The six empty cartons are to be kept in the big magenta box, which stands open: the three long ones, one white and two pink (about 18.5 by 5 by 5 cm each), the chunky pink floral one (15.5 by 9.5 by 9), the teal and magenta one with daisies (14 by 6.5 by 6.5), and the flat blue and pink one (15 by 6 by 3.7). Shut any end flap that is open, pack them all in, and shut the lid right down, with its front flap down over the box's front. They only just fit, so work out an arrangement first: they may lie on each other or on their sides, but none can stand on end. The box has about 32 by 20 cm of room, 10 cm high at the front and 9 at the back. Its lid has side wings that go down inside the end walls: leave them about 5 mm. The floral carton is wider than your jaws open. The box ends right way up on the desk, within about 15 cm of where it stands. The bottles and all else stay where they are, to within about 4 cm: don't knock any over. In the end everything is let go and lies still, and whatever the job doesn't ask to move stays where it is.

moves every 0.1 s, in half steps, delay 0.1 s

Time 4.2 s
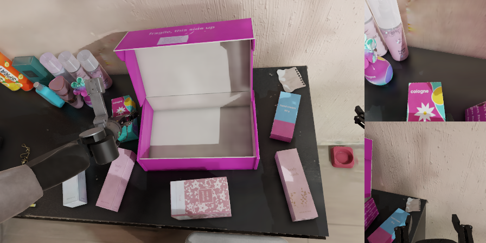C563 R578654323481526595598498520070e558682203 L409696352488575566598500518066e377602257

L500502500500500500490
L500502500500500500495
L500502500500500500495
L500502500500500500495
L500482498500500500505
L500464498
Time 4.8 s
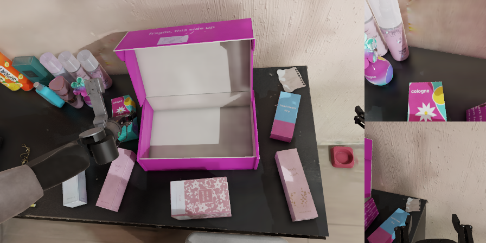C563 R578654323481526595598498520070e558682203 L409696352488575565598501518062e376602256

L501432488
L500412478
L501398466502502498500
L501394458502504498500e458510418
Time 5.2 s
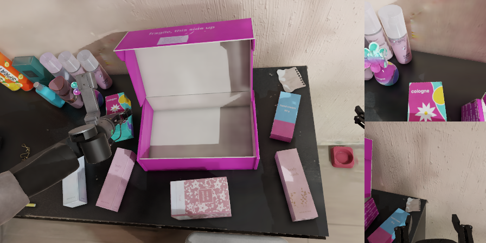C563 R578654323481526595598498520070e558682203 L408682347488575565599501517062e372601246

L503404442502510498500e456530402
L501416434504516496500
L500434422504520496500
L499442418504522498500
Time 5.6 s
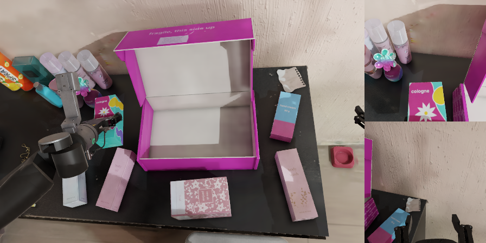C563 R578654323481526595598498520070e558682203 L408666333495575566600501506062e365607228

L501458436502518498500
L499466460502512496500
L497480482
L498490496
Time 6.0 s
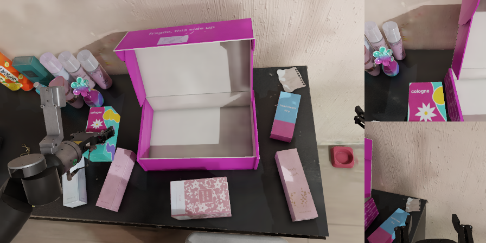C563 R578654323481526595598498520070e558682203 L408660324503575566600500496062e363617214

hold
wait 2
Le504530502
Le508560505
L504494504e513574507
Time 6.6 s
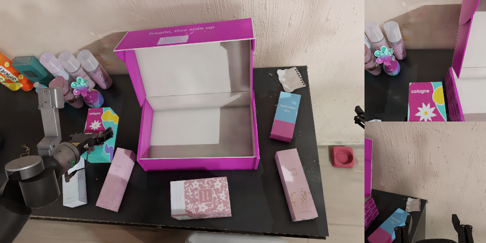C563 R578654323481526595598498520070e558682203 L408660323502575566600500496062e364622213

L504494504e517576511
Le523580512
L504508498e529586516
L512506501e534590523
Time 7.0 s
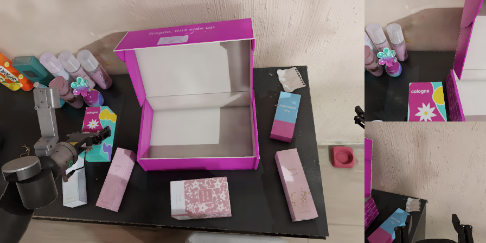C563 R578654323481526595598498520070e558682203 L406659323501575566600500498062e366633214

L514502503
L514498505
L508500503
L504502500
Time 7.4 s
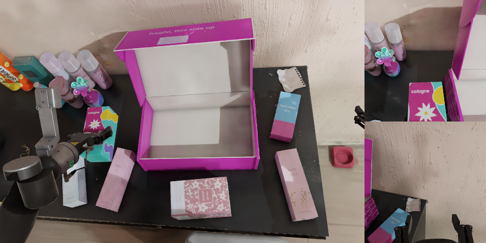C563 R578654323481526595598498520070e558682203 L408659323503575567600500497062e369640216

hold
hold
hold
hold
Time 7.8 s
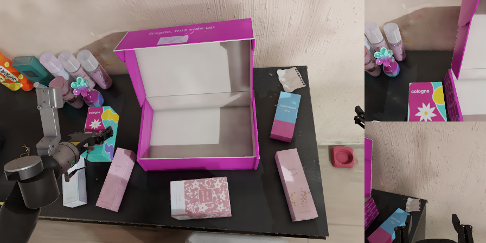C563 R578654323481526595598498520070e558682203 L408660323503575567600500496062e370641216

hold
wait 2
R494500498499496492500 L514498499
R490502495497492484500 L528496498
R467514489496482472500 L559492493495504490500e470424518
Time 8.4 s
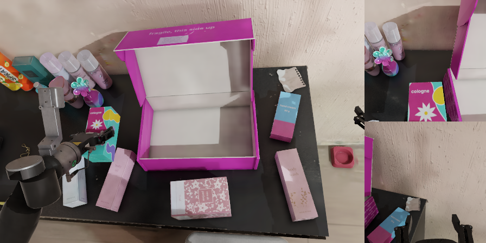C563 R577654323481528594597494522070e561681201 L411660323503575566600499497062e369637218

R447528486495476463500 L581490490490508479500e468402524
R420550475492462453500 L585496493486510479500
R402562470490452447500 L589500495486512477500
R403568464490446445500 L576504506491508487500
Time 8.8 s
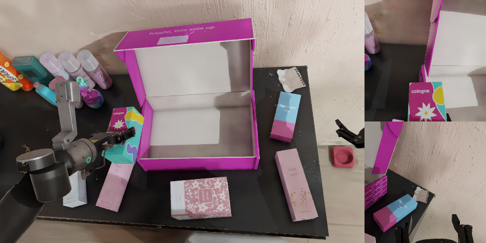C563 R563661319469539587582466545070e571677195 L429660321521579557598481491062e366628225

R409564463490442445500 L575506516496506494500
R423558462492438447500 L576508524502506502500
R435554461494436449500 L562512529503504510500e540542577
R451546464496438450500e602422532 L544510526505502512500e527512560
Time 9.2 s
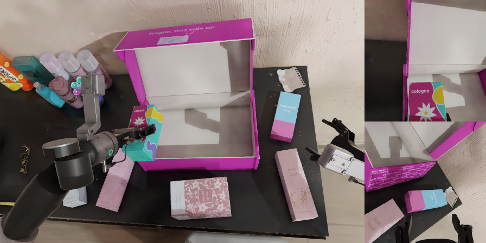C563 R546673311453558567538445574070e587667195 L442663325521581556598483488062e371635237

R457540464496438450500e603408544 L524506522505500512500
R469536463498436448500 L518510522507498515500
R475532464500434450500 L518516526507498519500
R482524468504436452500e549426566 L520520526506498523500e511444557
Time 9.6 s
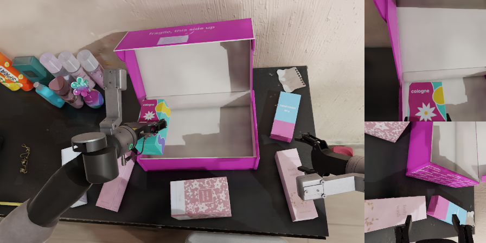C563 R538681303451576542481443580070e602653205 L446666329511580559599495489062e377635248

R486520471504436454500e537434569 L512518531510496529500e511418565
R496516472506436452500 L506516531512496531500
R498512476508436452500 L504516530512496529500
R496508478508436456500 L502514526510496525500
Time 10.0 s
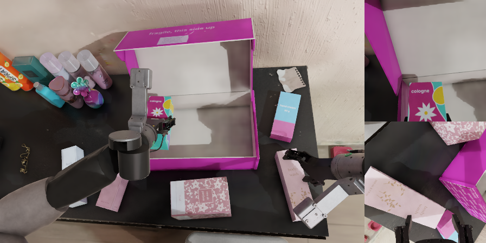C563 R535686295463590524431456557070e608642218 L448671335494577564599514493062e380622260

R502506480510436455500e520410570 L500514524510496523500e538418551
R511502485512438453500 L499508518509498519500
R511498487514438455500 L499504514505498514500
R509496493513444461500 L499502508502498506500
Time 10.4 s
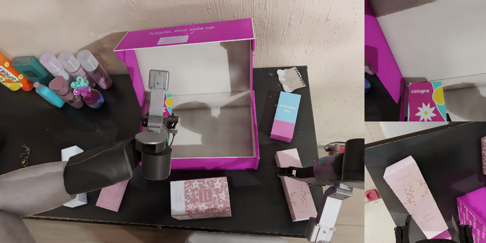C563 R536689290483597517403481516070e610629230 L448673338482572567596527496062e386611267

R506496498511452465500 L500498504
R504498502508466475500
R502496504507476483500 Le506468502
R502498502505488492500 Le506468502
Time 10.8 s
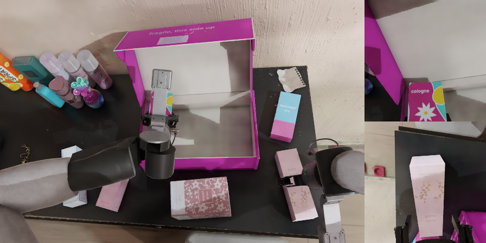C563 R537689290497598520400499490070e608620238 L448674338482572566596527496062e388608269

L498494504
hold
hold
hold
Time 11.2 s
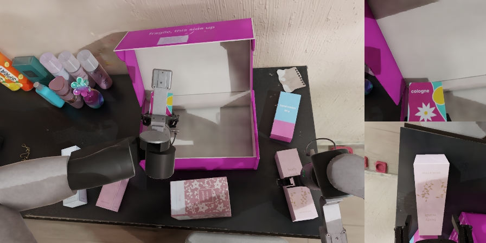C563 R537689290498598521401500488070e608619238 L448673338482572567596528496062e388606269

hold
hold
hold
hold
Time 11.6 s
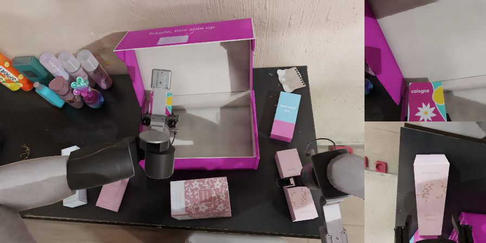C563 R537689290497598521401500488070e608619238 L447673338482572567596528496062e388606269

hold
R500510504 L496508496502500500500
R499522508 L493516493504500502500
R499538510 L491530493
R499546510e493492515 L492536495e509490507
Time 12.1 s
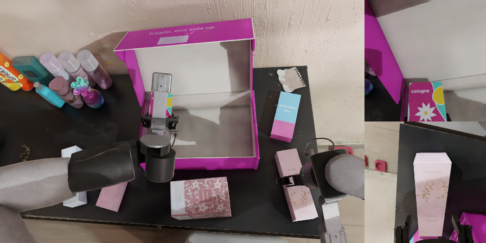C563 R537692292497598522401500488070e608619239 L447676338481570569596529497062e388606269

R500542506e493486517 L496548498e515490511
R503528508 L496552502
R502516506500500498492 L496560500
R500508502498500500492 L496562498
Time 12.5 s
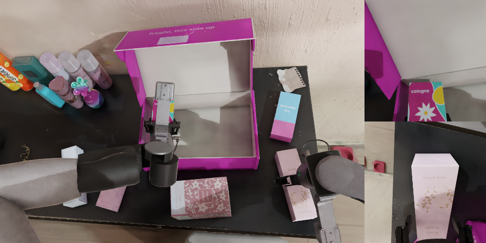C563 R537699293498598521401500488068e607618241 L447686337481570569596529497062e391607271

R498504502500500500477e497482508 L498550498
R498504500500500500481e497478510 L498536498e517498513
R502500502500500498488 L498520500e515486511
R500498504500500500493 L496504504
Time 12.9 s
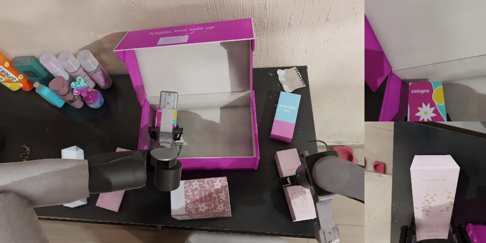C563 R537699293498598520401500487053e606616242 L447693337481571568596529497062e393609273

R500500502500502500493 L496500504500498500514
R500502500500500500493 L498500502500498500509
Re498476506 L496486500500500500507e504474502
Re497472508 L494472500e500464496
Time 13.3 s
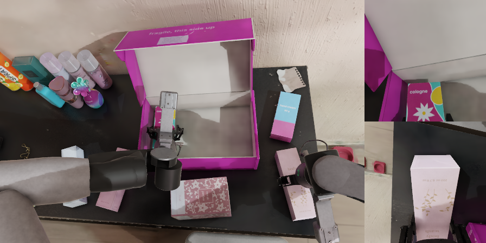C563 R537700293497598520401500487053e606615242 L446693337481571568596528497070e394606273

L494468502
L494476500
L492488497
L492496499
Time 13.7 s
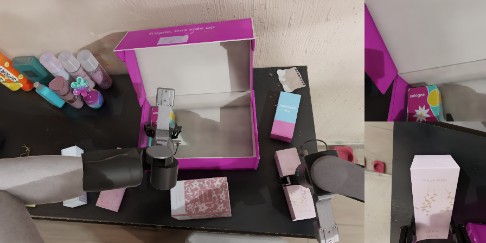C563 R537699293498598520401500487053e606613243 L445688337481571568596529497070e393602273

Re498476506 L490508499500500500476e504490502
Re496476506 L490516499500500500476e506494504
L494510500500500502483
L498504502
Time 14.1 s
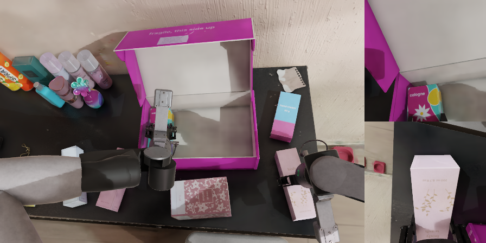C563 R537699293498598521401500487053e606611244 L444690337481571568596529497047e393601273

hold
hold
hold
hold
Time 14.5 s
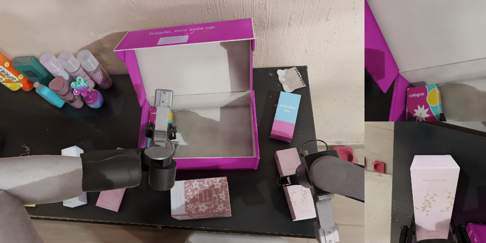C563 R537699293498598521401500487053e606610244 L444690337481571568596529497046e393601273

hold
hold
hold
R500484500 L504492500
R500468500 L508482501
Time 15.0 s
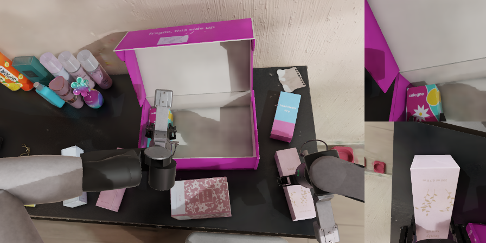C563 R536699292497598520401500488053e606609244 L444690337481571568596529497046e393601273

R500436506 L510466501
R498414506 L510456499
R489398515504498504490 L498454496500498496500
R480394518503494510490e501446486 L491458491499496492500
